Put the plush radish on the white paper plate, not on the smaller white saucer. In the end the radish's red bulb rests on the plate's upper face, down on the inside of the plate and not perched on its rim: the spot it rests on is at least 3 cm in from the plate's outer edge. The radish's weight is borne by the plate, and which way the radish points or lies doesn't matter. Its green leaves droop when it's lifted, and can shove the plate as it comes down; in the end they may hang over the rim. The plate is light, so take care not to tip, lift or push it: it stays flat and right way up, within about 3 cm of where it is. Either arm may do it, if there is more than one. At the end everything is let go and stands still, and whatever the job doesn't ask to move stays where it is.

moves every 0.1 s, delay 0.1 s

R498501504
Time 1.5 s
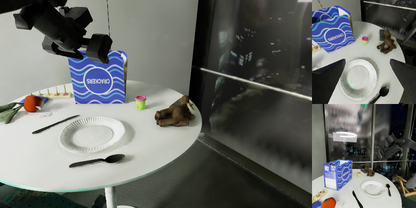C524 R454529385530562572592502461087

R492505515499499503500
R482511530498499506500
R471517544497498508500
R458523554496498510500
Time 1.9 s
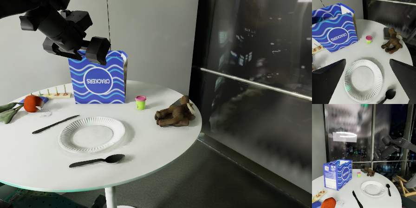C524 R449533393525565571592506462086

R444529560496498511500
R429535560495498510500
R416540555494498508500
R406544547494498507500
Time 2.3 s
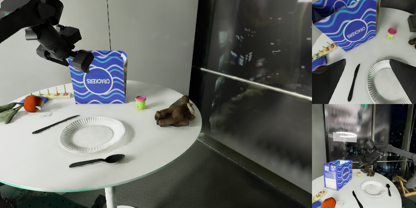C524 R424546417514573567592515464086

R402546535495499506500
R402547523496499505500
R409543512497499504500
R422537504498499503500
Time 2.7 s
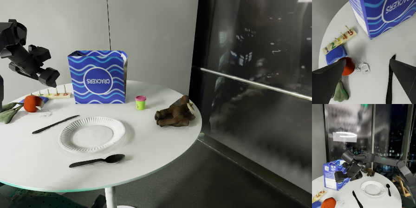C524 R385565429507579561591520464086

R442528499499499502500
R464517498
R486506499
R498500501
